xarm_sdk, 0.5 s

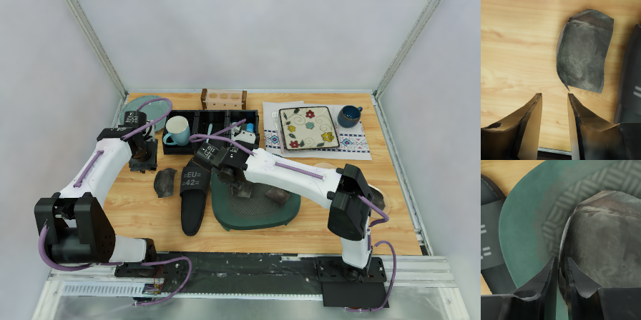R 248 54 147, 57 -3 -82, -24 -96 -14, 6. L 283 333 122, 34 14 -93, 9 -99 -11, 26. Camera -112 13 856, 51 2 -86, 2 -100 -1
right.set_servo_cartesian([248.4, 54.5, 146.9, -170.5, -33.7, -19.4])
right.set_gripper_position(62)
left.set_servo_cartesian([282.6, 333.4, 121.9, -173.0, -20.4, 3.0])
left.set_gripper_position(259)

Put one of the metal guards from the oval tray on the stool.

right.set_servo_cartesian([257.6, 50.2, 145.1, -168.7, -37.0, -23.5])
right.set_gripper_position(268)
left.set_gripper_position(272)
